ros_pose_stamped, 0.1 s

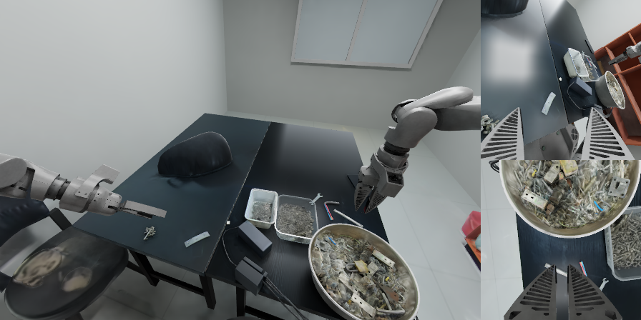R 499 -401 137, 0 0 -100, 35 94 1, 20. L 454 297 155, 17 -75 -63, -44 -64 64, 119. Base. Camera 51 23 669, 81 0 -59, 0 -100 0
right_pose: {position: {x: 0.4988, y: -0.4008, z: 0.1374}, orientation: {x: 0.176, y: 0.984, z: 0.003, w: 0.002}}
right_gripper: {position: 0.0203}
left_pose: {position: {x: 0.4541, y: 0.2967, z: 0.1553}, orientation: {x: 0.888, y: -0.171, z: 0.172, w: 0.391}}
left_gripper: {position: 0.1192}
base: {forward: 0.0000, left: 0.0000, turn_left: 0.000}

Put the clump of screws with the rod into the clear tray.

right_pose: {position: {x: 0.4986, y: -0.4009, z: 0.1373}, orientation: {x: 0.176, y: 0.984, z: 0.003, w: 0.001}}
right_gripper: {position: 0.0216}
left_pose: {position: {x: 0.4770, y: 0.3082, z: 0.1351}, orientation: {x: 0.885, y: -0.250, z: 0.200, w: 0.338}}
base: {forward: -0.0001, left: 0.0000, turn_left: 0.000}
